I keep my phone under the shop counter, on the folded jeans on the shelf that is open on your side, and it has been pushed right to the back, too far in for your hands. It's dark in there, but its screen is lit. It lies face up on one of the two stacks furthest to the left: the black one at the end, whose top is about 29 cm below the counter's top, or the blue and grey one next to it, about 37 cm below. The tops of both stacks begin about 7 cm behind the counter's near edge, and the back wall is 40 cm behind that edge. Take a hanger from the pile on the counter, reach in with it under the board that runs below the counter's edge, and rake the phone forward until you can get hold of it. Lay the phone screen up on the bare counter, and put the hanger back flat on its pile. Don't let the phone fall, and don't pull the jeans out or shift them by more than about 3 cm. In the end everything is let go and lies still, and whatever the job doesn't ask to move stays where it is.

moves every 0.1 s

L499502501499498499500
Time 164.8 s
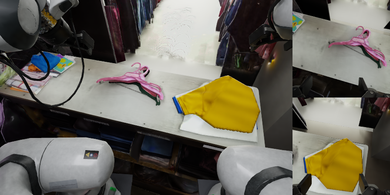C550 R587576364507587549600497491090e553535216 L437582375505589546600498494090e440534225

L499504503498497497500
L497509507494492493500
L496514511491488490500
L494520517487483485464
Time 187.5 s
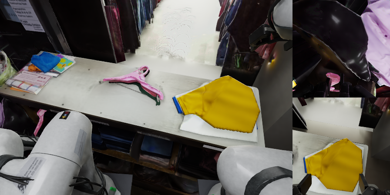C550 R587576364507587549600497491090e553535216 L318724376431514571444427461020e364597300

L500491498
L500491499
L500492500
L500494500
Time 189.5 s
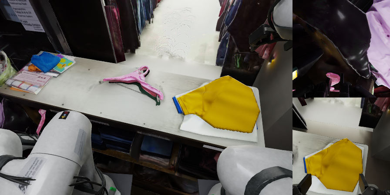C550 R587576364507587549600497491090e553535216 L325722378433515572439433457020e364595299

L562518486502508483490
L556518462499514483490
L546516440496518484490
L526505419493520486490
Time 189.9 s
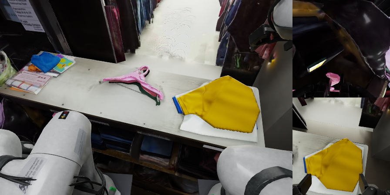C550 R587576364507587549600497491090e553535216 L342728373445523580425444465020e363595297

L512494409491521488490
L503477410490522489490
L499466414490522491490
L499451427491523491490
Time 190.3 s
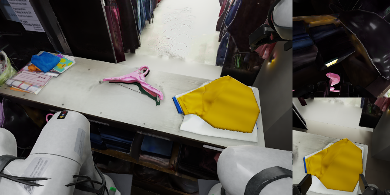C550 R587576364507587549600497491090e553535216 L345726345469533589413452487020e363584290

L500441438492524492490
L503430454493525492490
L505423466494526492490
L510416487495527492490
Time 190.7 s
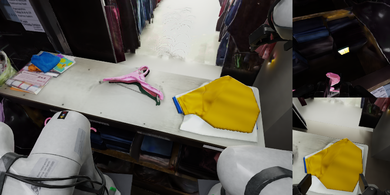C550 R587576364507587549600497491090e553535216 L347706327501538592409461517020e367564287

L515413503495527491490
L522418525494527491490
L527424541493526492490
L532436556493524493490
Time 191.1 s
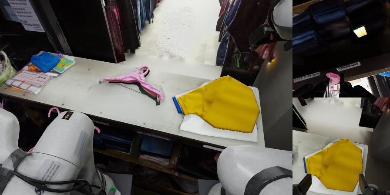C550 R587576364507587549600497491090e553535216 L353682333531540587414472543020e375546295

L536446564492523494490
L538457568492520496490
L539465571491519497490
L539472571491517499490
